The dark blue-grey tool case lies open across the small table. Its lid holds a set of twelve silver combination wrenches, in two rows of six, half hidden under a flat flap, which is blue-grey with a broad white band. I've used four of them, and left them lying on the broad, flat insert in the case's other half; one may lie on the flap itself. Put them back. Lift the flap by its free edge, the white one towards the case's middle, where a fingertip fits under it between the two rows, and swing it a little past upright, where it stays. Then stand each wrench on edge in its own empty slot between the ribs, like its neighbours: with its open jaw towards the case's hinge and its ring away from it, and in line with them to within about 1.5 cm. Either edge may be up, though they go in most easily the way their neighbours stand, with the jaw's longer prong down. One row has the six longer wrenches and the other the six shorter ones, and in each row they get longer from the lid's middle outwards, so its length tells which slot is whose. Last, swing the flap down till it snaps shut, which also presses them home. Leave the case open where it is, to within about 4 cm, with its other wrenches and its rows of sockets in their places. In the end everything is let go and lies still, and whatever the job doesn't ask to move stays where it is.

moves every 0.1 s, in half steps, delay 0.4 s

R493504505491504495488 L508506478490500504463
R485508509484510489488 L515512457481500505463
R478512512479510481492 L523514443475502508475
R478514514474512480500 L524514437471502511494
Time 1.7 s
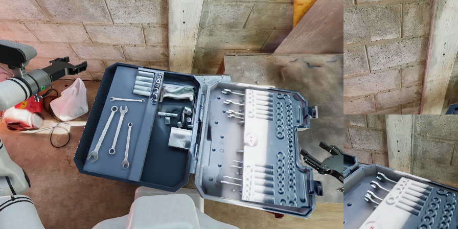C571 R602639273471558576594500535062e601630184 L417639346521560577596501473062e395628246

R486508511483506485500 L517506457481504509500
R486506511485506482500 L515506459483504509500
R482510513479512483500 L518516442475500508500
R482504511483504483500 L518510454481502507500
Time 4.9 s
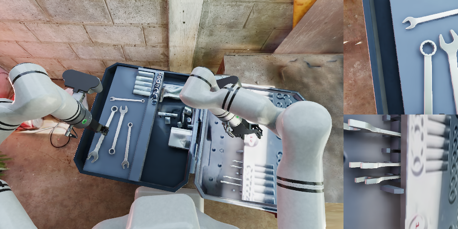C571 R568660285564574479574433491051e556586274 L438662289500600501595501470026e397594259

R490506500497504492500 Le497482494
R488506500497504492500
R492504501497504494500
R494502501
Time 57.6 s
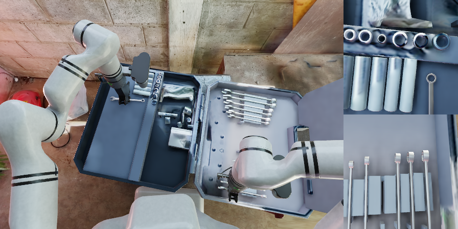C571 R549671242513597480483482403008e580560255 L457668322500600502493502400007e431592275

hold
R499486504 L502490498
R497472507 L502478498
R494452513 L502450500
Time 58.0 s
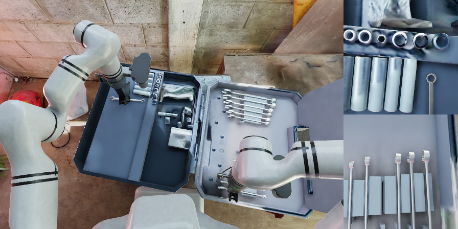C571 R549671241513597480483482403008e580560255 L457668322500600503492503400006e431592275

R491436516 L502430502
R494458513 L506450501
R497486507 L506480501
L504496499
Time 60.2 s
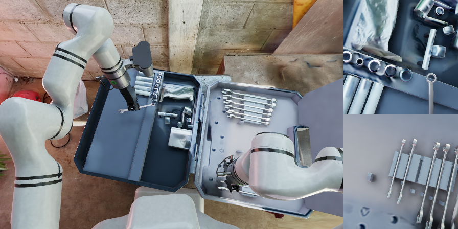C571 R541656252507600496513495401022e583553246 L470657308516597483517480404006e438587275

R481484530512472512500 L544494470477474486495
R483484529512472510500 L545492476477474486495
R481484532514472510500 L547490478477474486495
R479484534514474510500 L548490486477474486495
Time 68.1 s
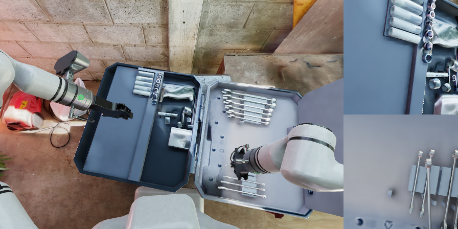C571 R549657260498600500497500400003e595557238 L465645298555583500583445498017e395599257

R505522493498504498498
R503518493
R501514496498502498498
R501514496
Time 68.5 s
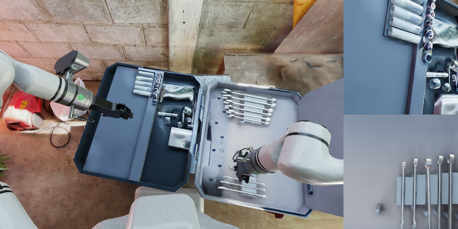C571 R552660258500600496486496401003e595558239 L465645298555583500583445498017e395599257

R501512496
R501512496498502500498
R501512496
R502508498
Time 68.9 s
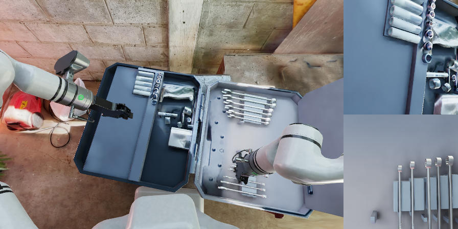C571 R552664257501600494483495402003e594559241 L465645298555583500583445498017e395599257

R502504498
hold
hold
hold
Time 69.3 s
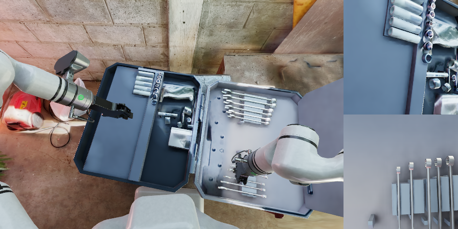C571 R553666256501600494482494402003e594560242 L465645298555583500583445498017e395599257

R498510498
R498518498
R499516496
R500514498
R500514498
R500510498
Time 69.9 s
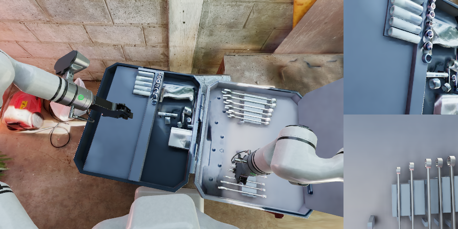C571 R553667256501600494482494402003e594560243 L465645298555583500583445498017e395599257

R500508498
R500510498
R500508498
R500506500
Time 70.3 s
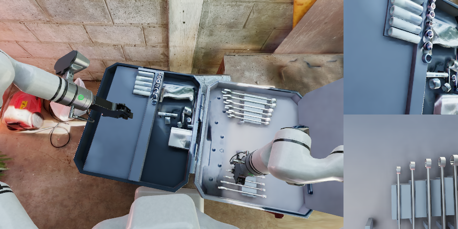C571 R553670256501600494482494402003e594562244 L465645298555583500583445498017e395599257

R502508500
R502506500
hold
hold
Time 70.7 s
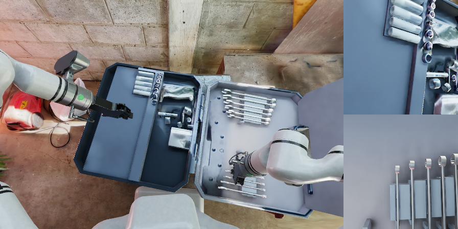C571 R552671256501600493482494402003e594562245 L465645298555583500583445498017e395599257

hold
R502502500500500498514
R502502500500500498506
hold
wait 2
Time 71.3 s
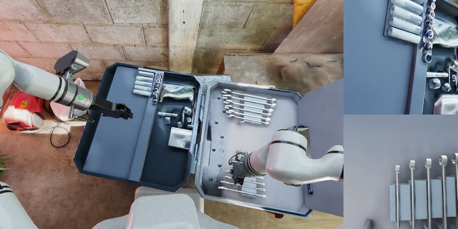C571 R552672256501600493482494402004e594563246 L465645298555583500583445498017e395599257

hold
hold
R498486502
R498472502
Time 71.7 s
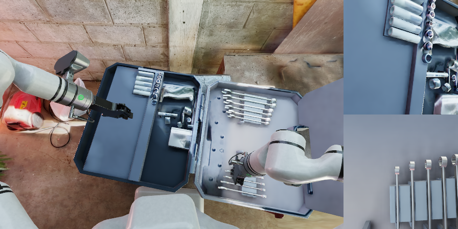C571 R553673255501600493482494402008e594563246 L465645298555583500583445498017e395599257

R499448508
R499432508
R499456508
R501486506
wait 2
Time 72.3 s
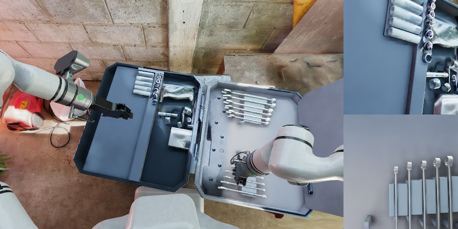C571 R552665255502600492483493402008e594560243 L465645298555583500583445498017e395599257

hold
R515490506502490500525
R530480509502478498525
R545472513504472497516
R551468514504468497500
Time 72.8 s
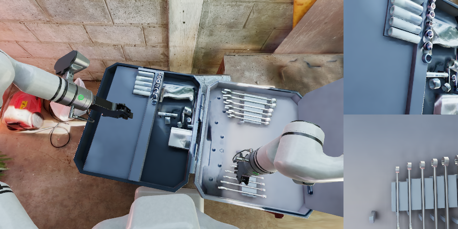C571 R552662256502600493482494402008e594558240 L465645298555583500583445498017e395599257

R555466513505470495500
R555466515505468495500
R555466515504466497500
R555466515504468497500
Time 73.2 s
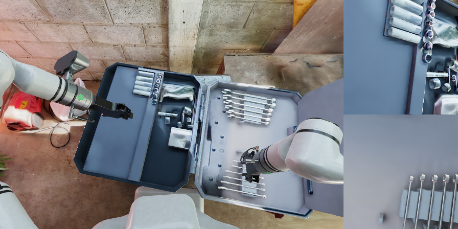C571 R559657258504600495502495400032e596557235 L465645298555583500583445498017e395599257

R555466513505468495500
R555466515505468495500
R555466515506468497500
R557466514506468497500
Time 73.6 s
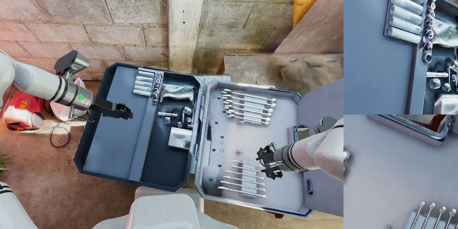C571 R570650261507600500530497405032e599555225 L465645298555583500583445498017e395599257

R557466512503468495500
R557464512503468495500
R555466513506468497500
R557466512506468497500
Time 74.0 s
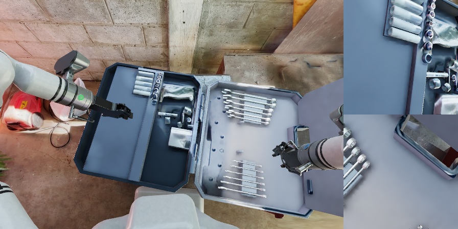C571 R581643264509599505556499417032e599553215 L465645298555583500583445498017e395599257

R555466515506468497500
R555466513505468495500
R555466513503468495500
R555466513504466497500
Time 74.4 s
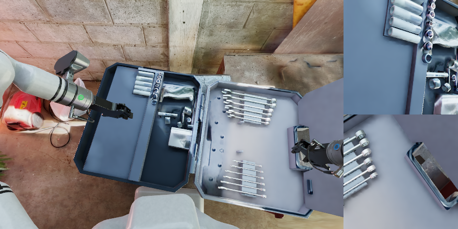C571 R592636267510599511577499436032e597551208 L465645298555583500583445498017e395599257

R555466513504466497500e491492495
R555464511506470497500
R556464505502478498500
R550458506502482498500
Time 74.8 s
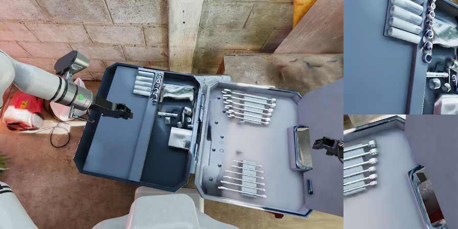C571 R603629270509598516591498460032e596551204 L465645298555583500583445498017e395599257

R540452507502488500500
R537446504
R519468503
R502494502
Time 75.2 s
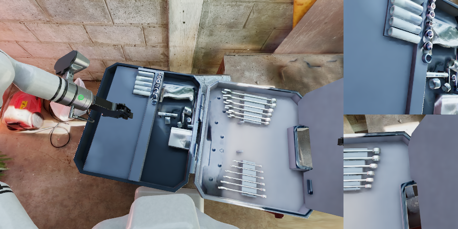C571 R614621273507597521598496481032e595550204 L465645298555583500583445498017e395599257

hold
hold
hold
hold
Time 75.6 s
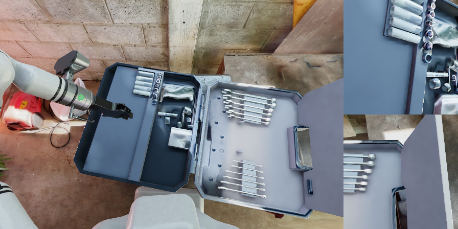C571 R620613273507597522599496484032e597551209 L465645298555583500583445498017e395599257

hold
R524496500
R549492500
R552504497
R542514499
R525522504
R511528504
R503534504
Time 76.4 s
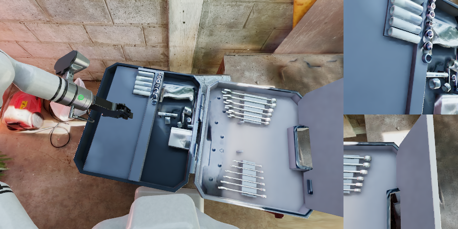C571 R626612273507597522599496486032e598552211 L465645298555583500583445498017e395599257

R505534503
R505526503
R506520501
R492508499497500496500
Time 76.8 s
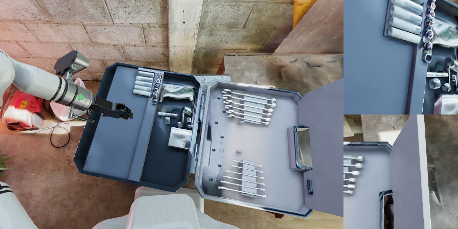C571 R630616274506597522599497485032e599553213 L465645298555583500583445498017e395599257

R476498500495500495500
R452490506492498491500
R440490506490500488500
R429496510487496486500
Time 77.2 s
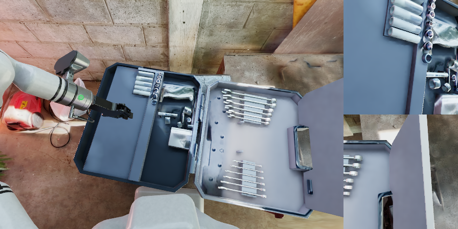C571 R630621275507597521599496485032e599553212 L465645298555583500583445498017e395599257

R429502510487496486500
R445504510490496490500
R447508509490496490500
R439514509490500488500
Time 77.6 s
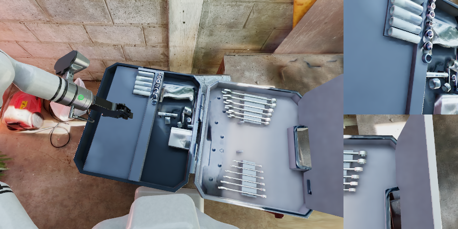C571 R620620276514598515598489483032e599553214 L465645298555583500583445498017e395599257

R437516511490496488500e499520567
R441520510488498488500e493522574
R444534504483502487500
R446528507488498488500
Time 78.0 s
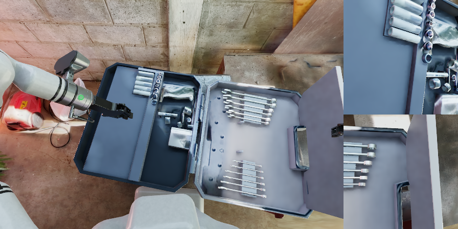C571 R608621278522597508596479483032e599555222 L465645298555583500583445498017e395599257

R447532509490498488500
R446538507487500486500
R448536507488498488500
R452540506490500488500
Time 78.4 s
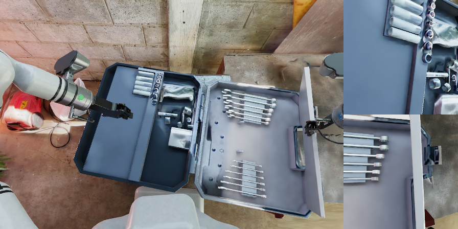C571 R596625280530595500594470484032e597558236 L465645298555583500583445498017e395599257

R454548506489502486500e443514559
R458546505488500488500e444512550
R461546507490500490500
R463556506490504488500
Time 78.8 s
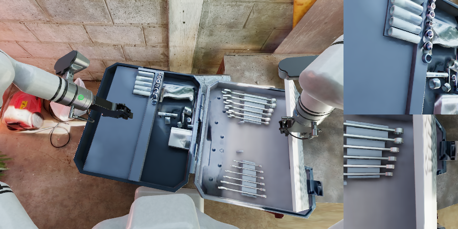C571 R585633281538592493591461485032e589562250 L465645298555583500583445498017e395599257

R468554503490502488500
R472556503490502488500
R472562503489504486500
R482544501492502491500
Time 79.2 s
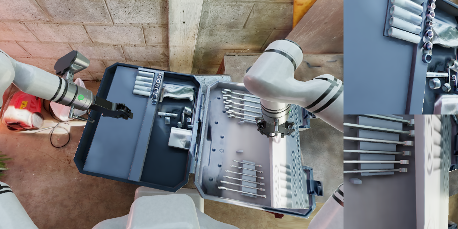C571 R577642282546588485587452486032e578566260 L465645298555583500583445498017e395599257

R486540500492502491500
R490548502492506489500
R492552501492504489500
R494548499494502489500
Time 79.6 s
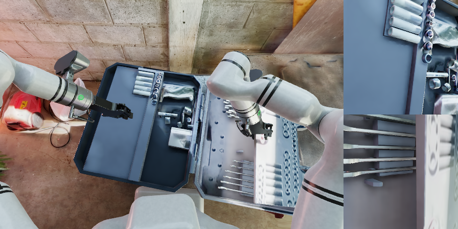C571 R571654283553582478582444488032e567575269 L465645298555583500583445498017e395599257

R498538498494502491500
R498534498495502495500
R500526500497504494500
R500528498497502496500
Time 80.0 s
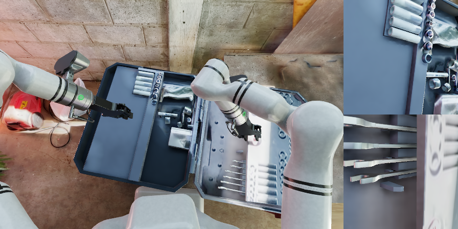C571 R569663283557577473578438488032e559583273 L465645298555583500583445498017e395599257

R502520498497502496500e494530503
R502512500e496526503
R502508500
R502504500
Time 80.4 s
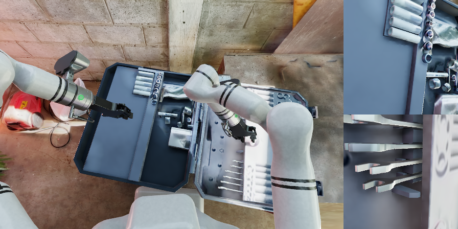C571 R568668283560574469575435489032e554590275 L465645298555583500583445498017e395599257

R494494503
R485486507
R472468515
R463458519
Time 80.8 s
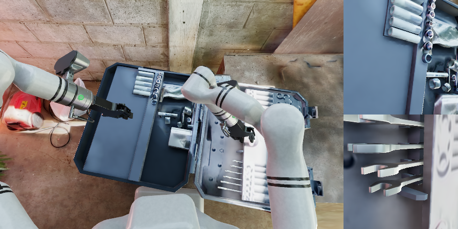C571 R568670283561573468574433489032e552593275 L465645298555583500583445498017e395599257

R476438512
R492424503
R500448502
R501482504
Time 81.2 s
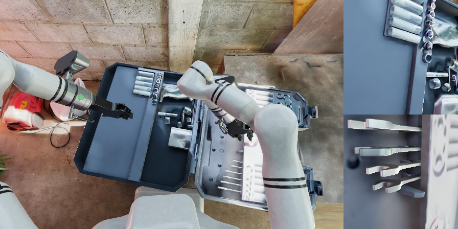C571 R565665285561573468574434489032e549592275 L465645298555583500583445498017e395599257

hold
hold
hold
hold
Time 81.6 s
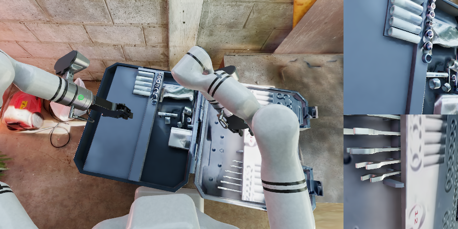C571 R562655286561573468574433489032e545587274 L465645298555583500583445498017e395599257

hold
hold
hold
hold
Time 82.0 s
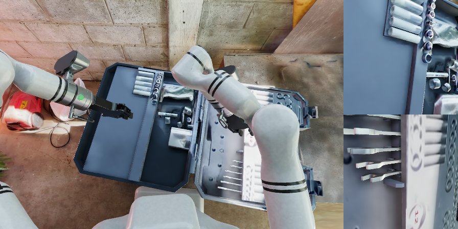C571 R562655286561573468574434489032e545587274 L465645298555583500583445498017e395599257

hold
hold
hold
hold
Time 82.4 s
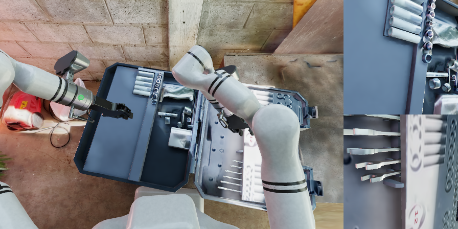C571 R562654286561573468574434489032e545586274 L465645298555583500583445498017e395599257

hold
hold
hold
hold
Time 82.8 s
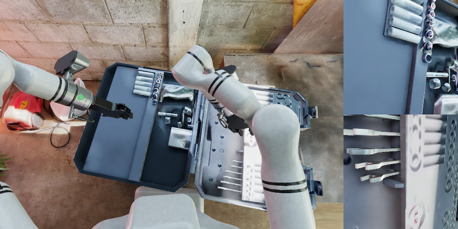C571 R562654286561573468574434489032e545586274 L465645298555583500583445498017e395599257

done
